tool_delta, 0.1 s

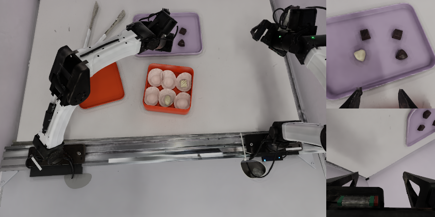R 360 706 524, -17 73 66, -87 -42 24, 90. L 2 782 563, 19 80 57, 97 -4 -26, 45. Camera 890, 0 94 34, 100 0 0

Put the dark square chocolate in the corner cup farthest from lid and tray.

R500500500 L555485522499520501501
